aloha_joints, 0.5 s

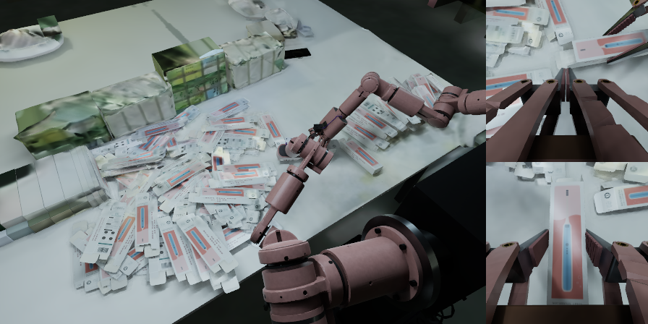R joints -45 82 73 -66 48 80 -40, 499 -70 46, 16 50 -85, 94 -35 -3, 48. L joints -119 -110 136 -93 6 89 -34, 488 47 78, 47 -31 -83, -52 -85 3, 1. Camera -84 573 962, 55 -33 -77, -51 -86 0
[-2.078, -1.919, 2.367, -1.617, 0.100, 1.554, -0.599, 0.01, -0.789, 1.430, 1.279, -1.152, 0.842, 1.404, -0.703, 0.59]

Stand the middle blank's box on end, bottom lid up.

[-2.065, -1.933, 2.363, -1.703, 0.121, 1.640, -0.643, 0.20, -0.737, 1.418, 1.283, -1.173, 0.831, 1.454, -0.670, 0.45]
